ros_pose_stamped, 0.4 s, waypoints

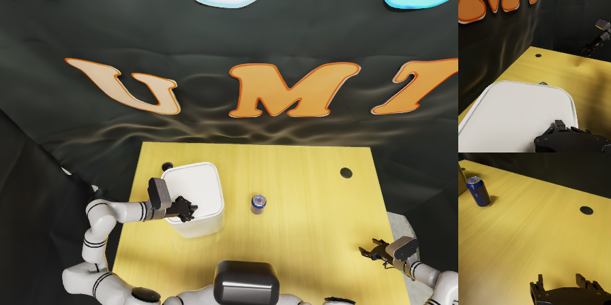R 247 -513 120, 50 27 -82, 50 -86 2, 64. L 316 159 310, 29 -66 -69, -91 -41 1, 0. Camera 33 15 1216, 49 3 -87, 4 -100 -1
right_pose: {position: {x: 0.2466, y: -0.5127, z: 0.1198}, orientation: {x: -0.920, y: -0.251, z: -0.292, w: 0.070}}
right_gripper: {position: 0.0642}
left_pose: {position: {x: 0.3160, y: 0.1593, z: 0.3095}, orientation: {x: 0.773, y: -0.498, z: 0.329, w: 0.216}}
left_gripper: {position: 0.0000}

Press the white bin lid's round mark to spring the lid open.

left_pose: {position: {x: 0.2710, y: 0.1445, z: 0.3642}, orientation: {x: 0.750, y: -0.568, z: 0.271, w: 0.204}}
